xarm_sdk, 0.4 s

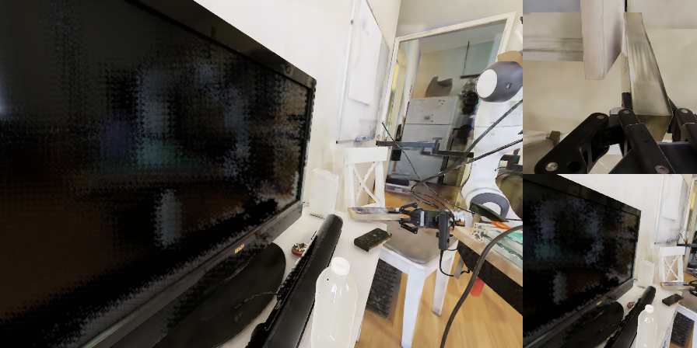R 547 149 39, 39 90 -18, 7 16 98, 29. Camera -347 527 403, 94 22 -24, 24 -97 3
arm.set_servo_cartesian([547.2, 148.6, 38.6, 100.1, -0.1, 156.5])
arm.set_gripper_position(284)

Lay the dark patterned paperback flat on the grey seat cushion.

arm.set_servo_cartesian([605.8, 117.7, 49.5, 101.2, -0.4, 136.3])
arm.set_gripper_position(1)
